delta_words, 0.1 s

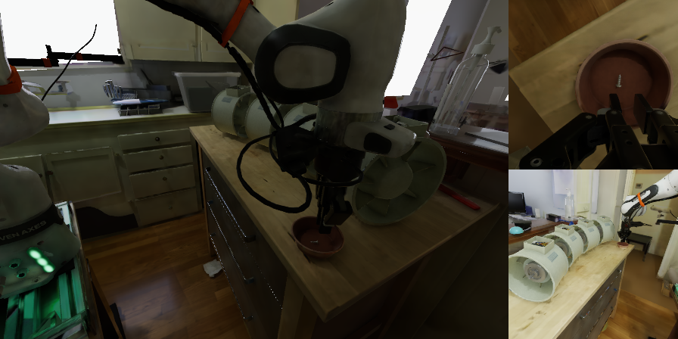R 142 268 307, 2 100 0, 6 0 100, 21. Camera 321, 1 45 89, 100 -3 0

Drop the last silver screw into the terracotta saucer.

R left 22 up 67 tipleft 1 close 1
